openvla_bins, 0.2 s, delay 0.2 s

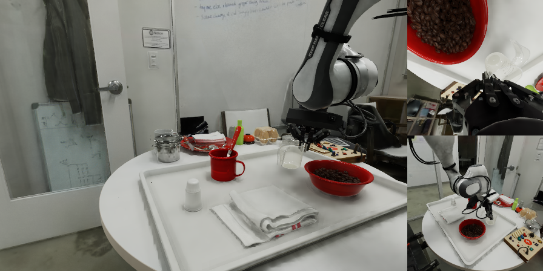R 334 39 734, 9 82 57, -88 -21 43, 5. Camera 311, -1 -97 -25

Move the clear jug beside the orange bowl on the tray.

128 128 128 127 128 128 104
